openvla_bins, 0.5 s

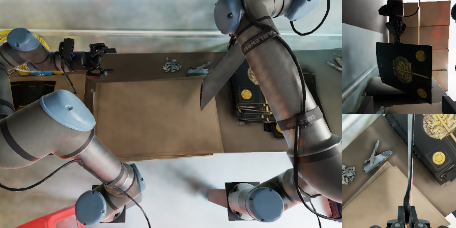R 226 -265 729, 1 34 94, 77 60 -22, 9. L -216 -208 790, 100 -2 1, 2 95 -32, 87. Camera 1002, -1 -34 -94

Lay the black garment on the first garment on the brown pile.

41 137 125 129 162 223 0 130 126 128 127 128 128 255
